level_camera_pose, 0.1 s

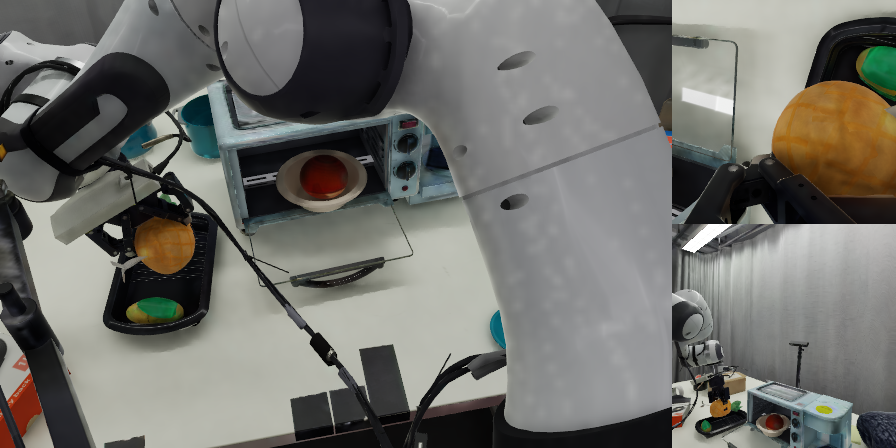R -264 622 616, 36 93 4, -88 35 -32, 71. Camera 722, -3 69 72, 100 4 0
R434656404536593504412535468071

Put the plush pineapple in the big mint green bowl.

R433656405535593505412535468032
